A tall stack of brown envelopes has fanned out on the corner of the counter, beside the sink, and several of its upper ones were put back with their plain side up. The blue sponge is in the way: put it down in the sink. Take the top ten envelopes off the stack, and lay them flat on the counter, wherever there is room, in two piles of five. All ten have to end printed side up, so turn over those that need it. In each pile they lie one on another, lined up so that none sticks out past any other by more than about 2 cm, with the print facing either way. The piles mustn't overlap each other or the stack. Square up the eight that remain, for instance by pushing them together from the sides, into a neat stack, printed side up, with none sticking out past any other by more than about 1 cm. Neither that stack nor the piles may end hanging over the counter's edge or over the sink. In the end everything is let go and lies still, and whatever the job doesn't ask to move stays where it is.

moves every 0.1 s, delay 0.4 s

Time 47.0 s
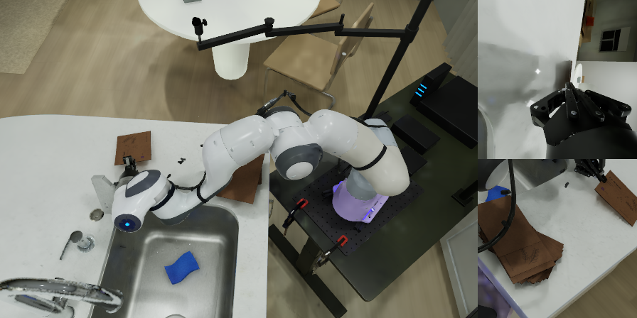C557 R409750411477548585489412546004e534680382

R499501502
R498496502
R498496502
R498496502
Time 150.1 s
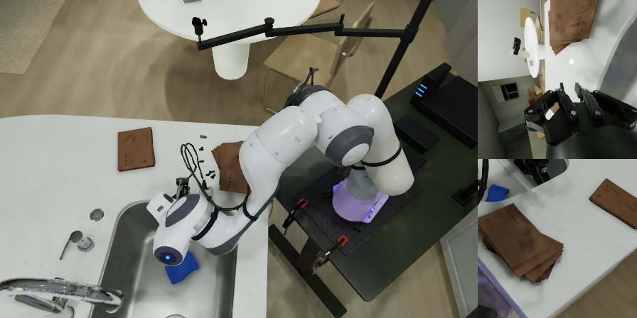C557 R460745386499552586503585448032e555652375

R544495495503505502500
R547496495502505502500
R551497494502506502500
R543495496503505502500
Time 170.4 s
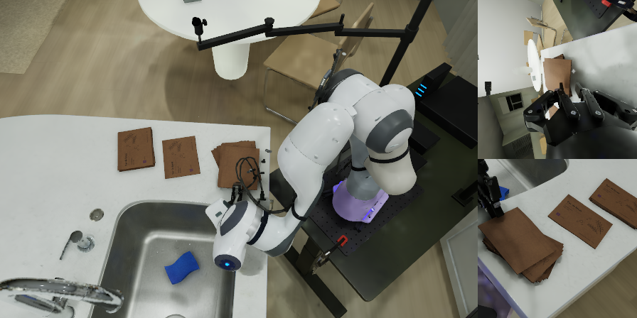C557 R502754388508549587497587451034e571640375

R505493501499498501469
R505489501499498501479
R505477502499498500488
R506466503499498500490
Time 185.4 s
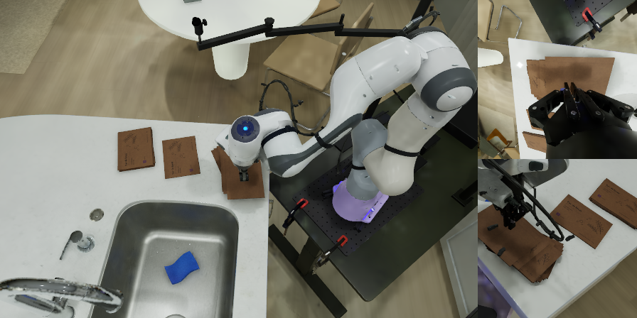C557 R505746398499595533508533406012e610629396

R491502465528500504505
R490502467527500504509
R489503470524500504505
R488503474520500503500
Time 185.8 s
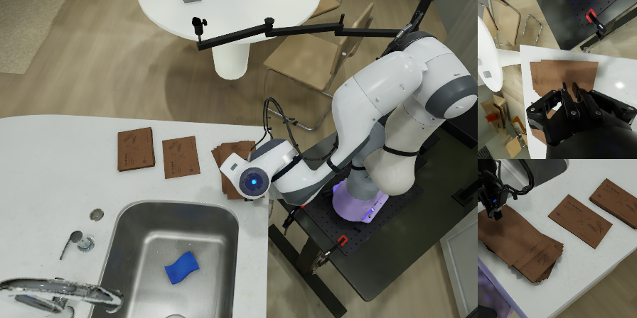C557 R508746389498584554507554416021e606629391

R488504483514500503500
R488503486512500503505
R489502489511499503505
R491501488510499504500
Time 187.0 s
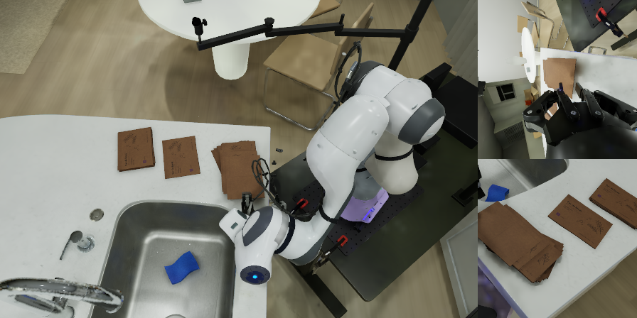C557 R508745373497555584506584446036e583635376

R493501498502498503500
R494501498502498504500
R495502498502499503500
R497502499
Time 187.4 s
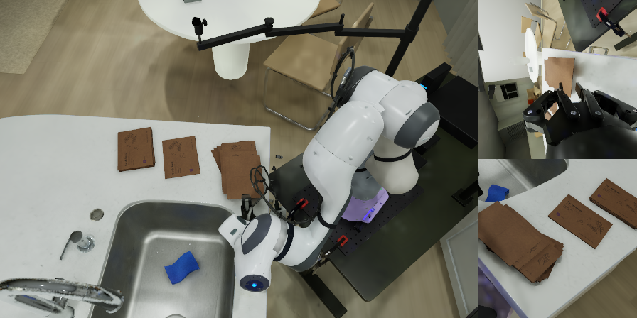C557 R507746372497552585506585448036e581636374

R498502499
hold
hold
hold
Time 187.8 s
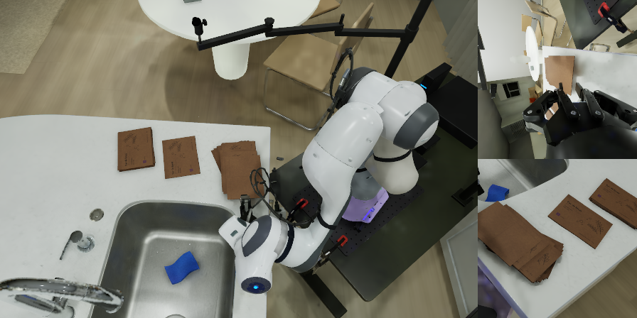C557 R506746371494550586504586450036e580636374

hold
hold
hold
hold
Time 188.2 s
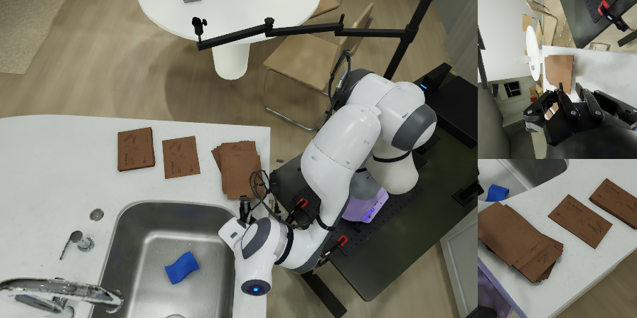C557 R506746371494550587504587450036e579637373

hold
R504511507
R508523515
R509527521500501500500
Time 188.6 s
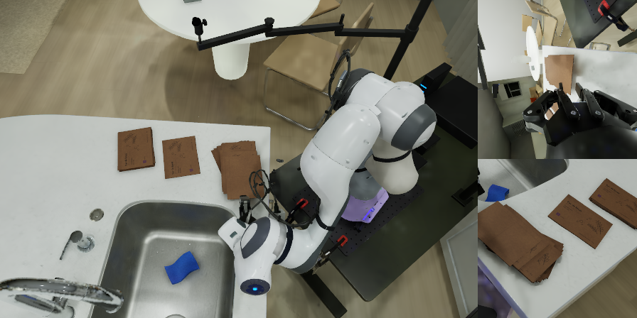C557 R505746371494550587504587450036e579637373

R508529523
R504521522
R501513520
R500506519
R499503519497499501500
R500502514497499501500
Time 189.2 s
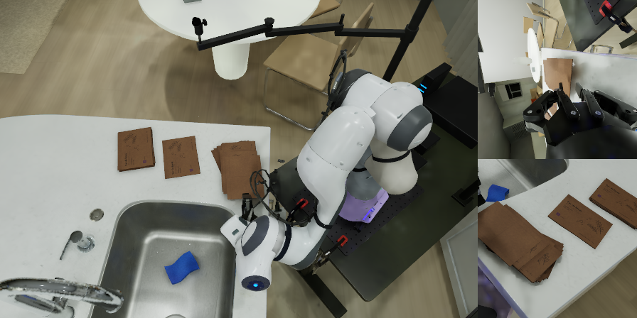C557 R508751376496548588504588452036e577637374

R501501510497498501500
R502499504497498501476
R502498501497498501476
R502496500497498501467
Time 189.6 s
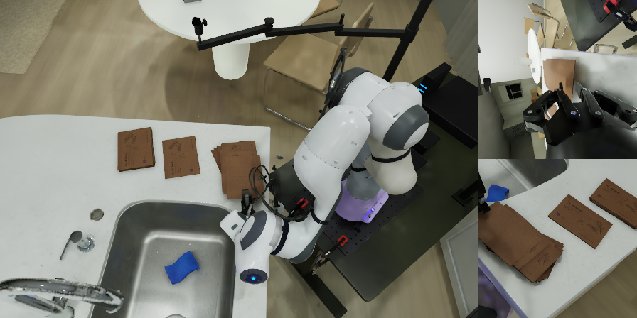C557 R507753381497547588503588453036e577637375

R502493499497498501476
R503481500497498500486
R503470501497498500491
R504455505497498500491
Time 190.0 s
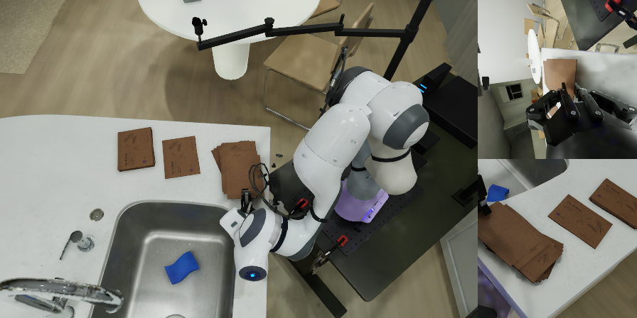C557 R507753382497548588503588453019e577637375

R505444509497498499492
R507435512497499499494
R509432515496499499500
R510452512495500498500
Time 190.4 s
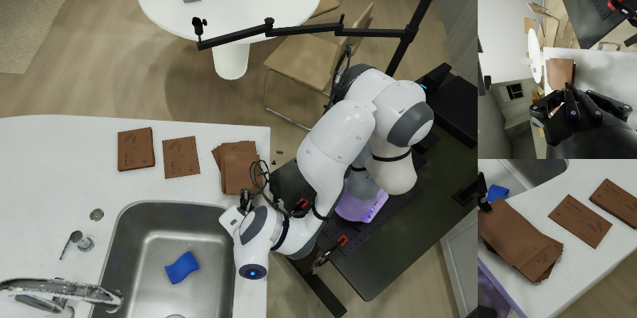C557 R506748382496548588502588453007e580636376

R511473509496500498500
R512492506496501497500
R512503504497501497498
R511506503497501496498
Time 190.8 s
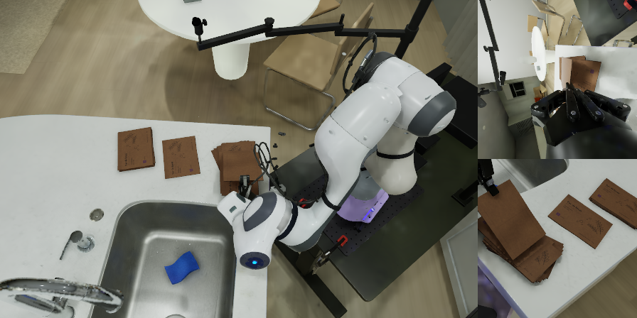C557 R505730385494547588501588453002e590632380

R510505503497501497498
R507503502497501498498
R504501500
R502500499
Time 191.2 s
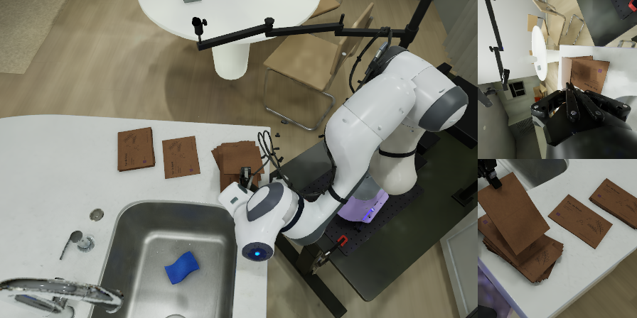C557 R506725386494548588502588452002e596630383

R500500498
R499501497
R499501498
R499501499
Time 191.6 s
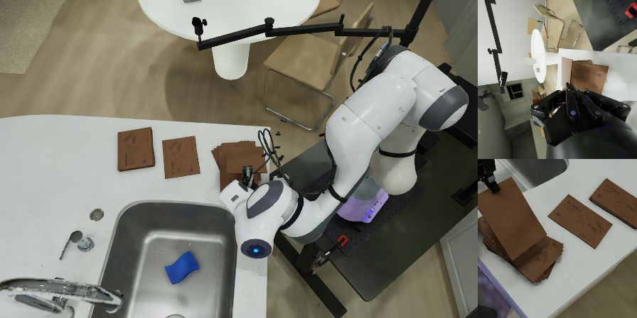C557 R508725387497549587503587451002e596630383

hold
hold
hold
hold
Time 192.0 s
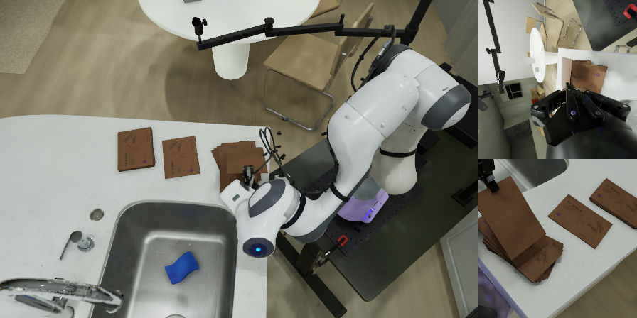C557 R508725387495550586503587450002e598630383

hold
R486499506501496496498
R472498512502493491498
R461496516502491489498
R451494520503489487498
R446495521504489486498
R446496520504489486498
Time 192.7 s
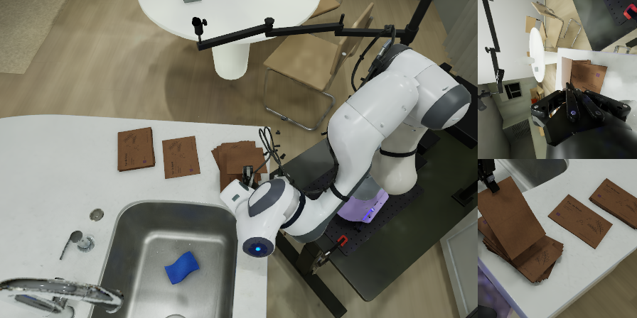C557 R507725387495551586505586449002e597630384

R445497519504489486498
R444498519504489486498
R445498518505489487498
R444497519505489486498
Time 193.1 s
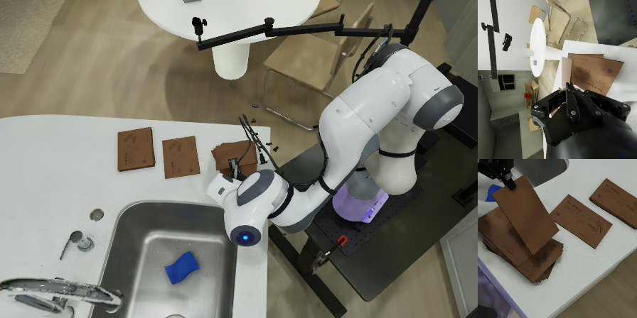C557 R497724393493551586521585451002e594631384

R443498519505488486498
R444498519504489486498
R444498520504489486498
R443498520504489486498
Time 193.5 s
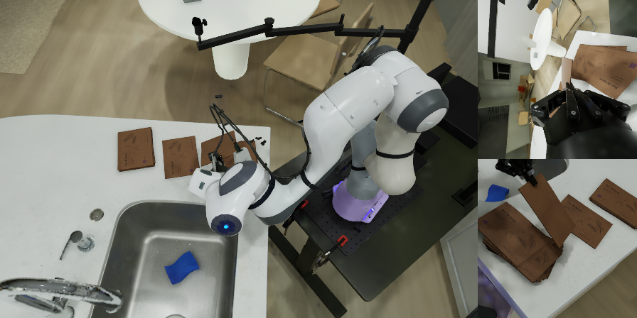C557 R484722398490551585538581456002e588632384

R444498520504489487498
R443499520505489486498
R443499521505488486498
R444500520505489486498
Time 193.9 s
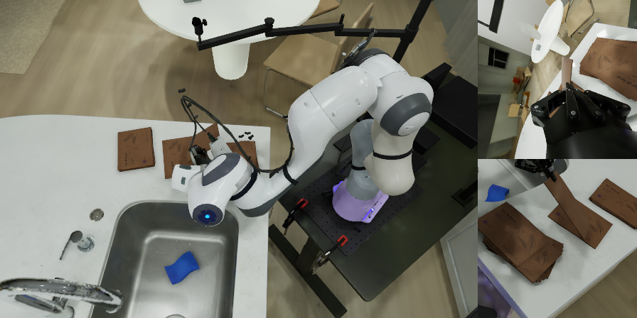C557 R472721403488551585553576462002e581634383

R457501515507480471498
R470503509510472455498
R480503504513466445498
R485503502511473456498
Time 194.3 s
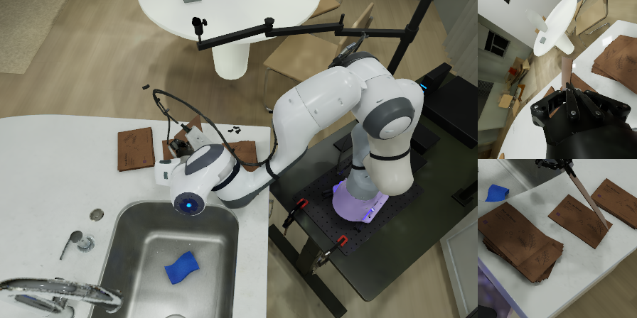C557 R459719409485551584567568471002e575637384

R488503501511471453498
R489503502512468448498
R490503502514464442498
R490502503511473455498
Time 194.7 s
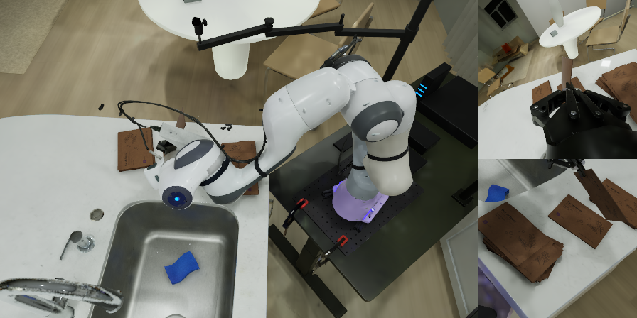C557 R452719411484552584593535496002e570639384

R491503503512471453498
R491503503513468447498
R492509503512471452498
R492515503510477460498
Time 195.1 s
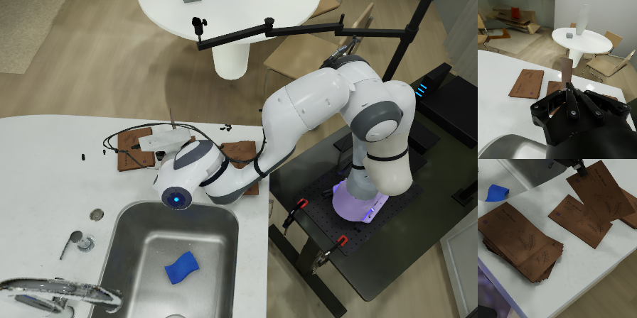C557 R452719411484552584595484528002e570639384

R492521503509482468498
R492524503508484472498
R492525503508485474498
R492525503507485475498
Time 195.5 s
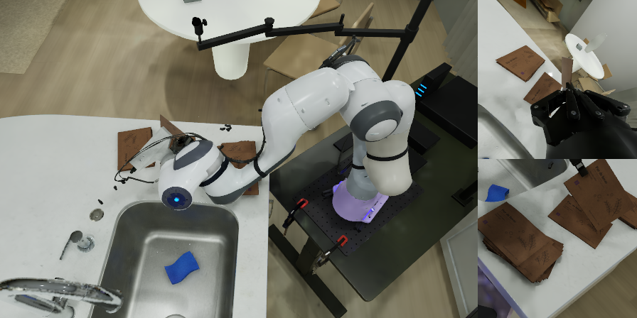C557 R452720411484552584565442549002e569639384

R493525503507485475498
R493525503506485475498
R493526503506485475498
R492526503506484475498
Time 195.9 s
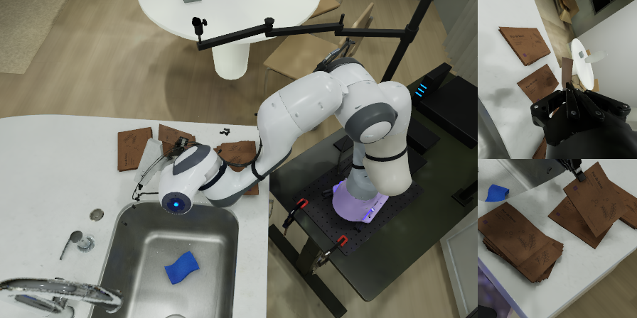C557 R452725411485552584536423553002e567641384

R493528501505487481498
R494531499504491487498
R496537494503494493498
R498539490502496496498
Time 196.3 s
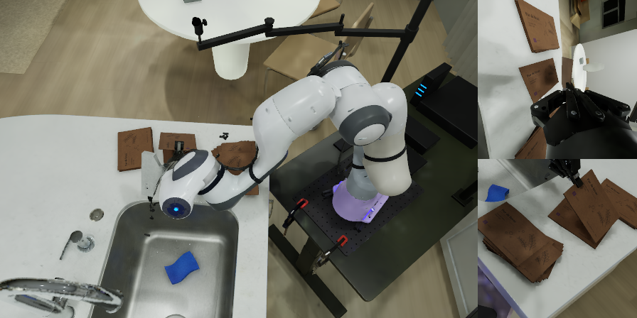C557 R452731411486551585508415553002e564643383

R497533491502497498498
R498531492
R498530494
R498533494
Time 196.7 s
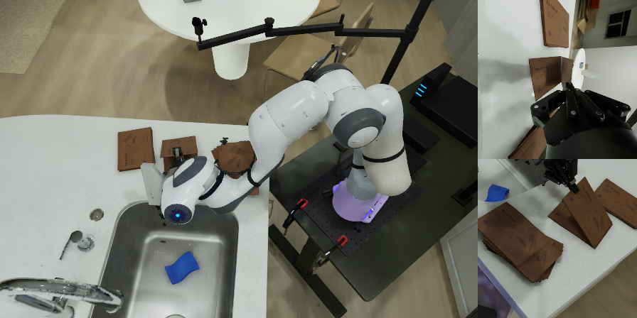C557 R452738410486551585492414550002e561645383

R499535493
R499533494
R499532496
R499531497
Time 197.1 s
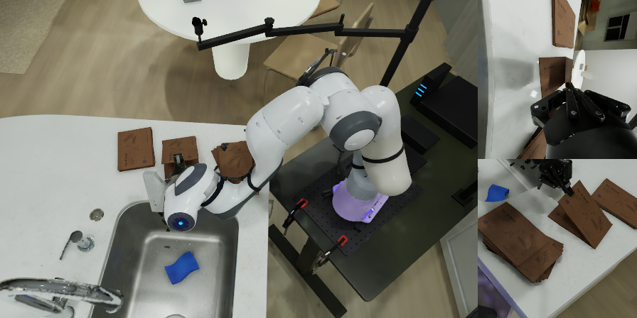C557 R452743408485550585490413549002e559646382

R499531498
R499531498
R499532498
R499531499
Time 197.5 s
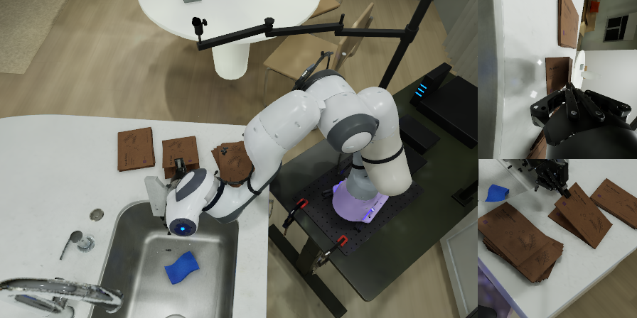C557 R452746407484549586490413548004e558648381

R498528499
R498526500
R498524501
R498523501
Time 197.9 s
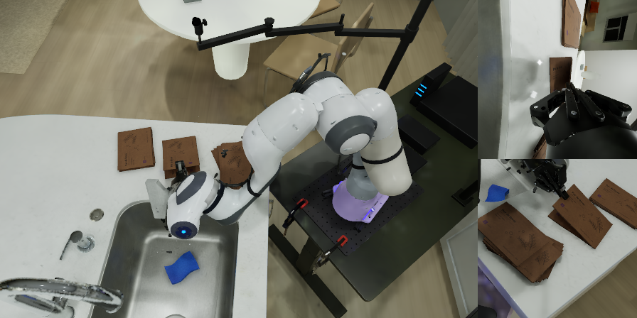C557 R453748406484549586490413548005e557648381

R498522501
R497521501
R497515502
R496508503
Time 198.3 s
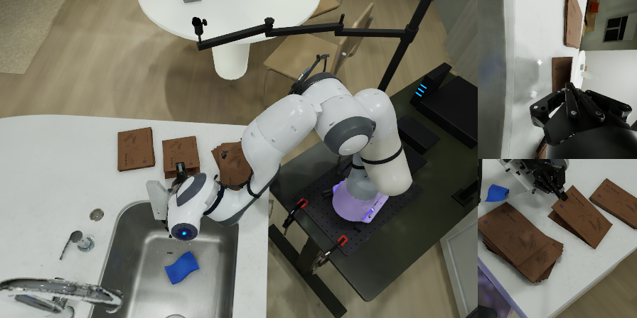C557 R453750405484549586490413548005e556649380

R496501502
R497497501
R498495499
R499495497
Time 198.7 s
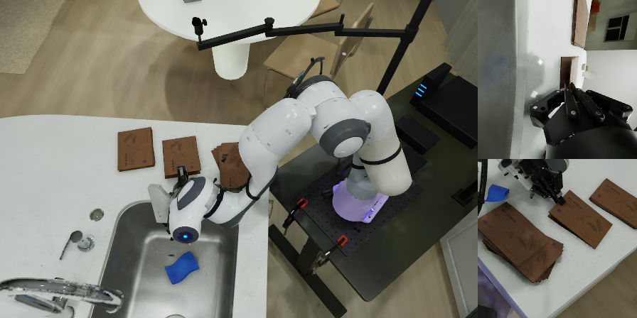C557 R453756405485549586490413548008e554651380

R500496497
R500496497
R500496497
R500496497
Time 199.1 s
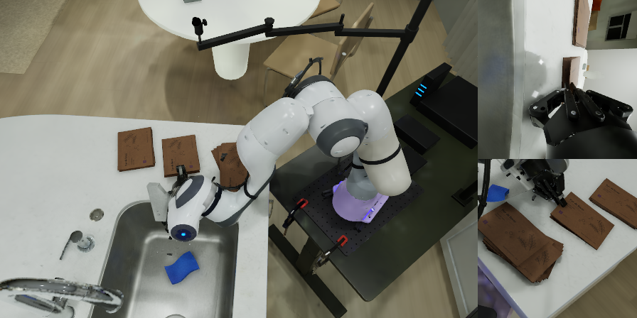C557 R452756406485550585491413549008e553652381

R500496497
R500496498
R501496498
R501497498
R502497499
R502498500
R502498500
R502499501
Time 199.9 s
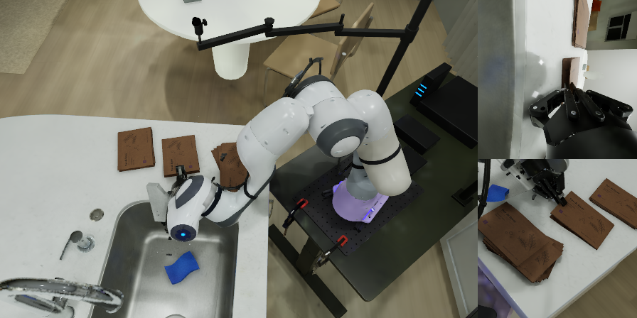C557 R452756406485550585490414549008e553652381

R502499501
R502499502
R502499502
R502499501500501500514
R503499501500501500508
R503500498500501500508
R503499496
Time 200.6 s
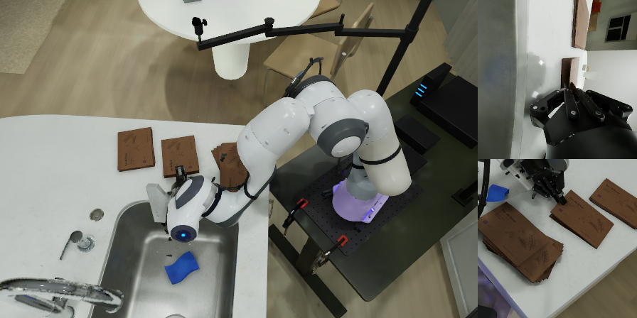C557 R452755405484550585490414549008e553651381

R504496487
R506493480
R508477474
R509460472
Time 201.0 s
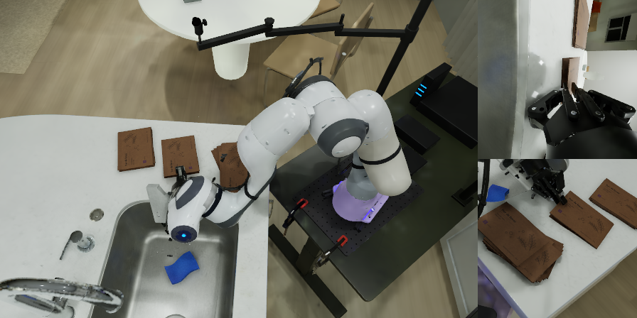C557 R452756405484550585489414549016e553651381

R508463480497515520500
R505472489493526539500
R504486498490536555500
R503496503488541563500
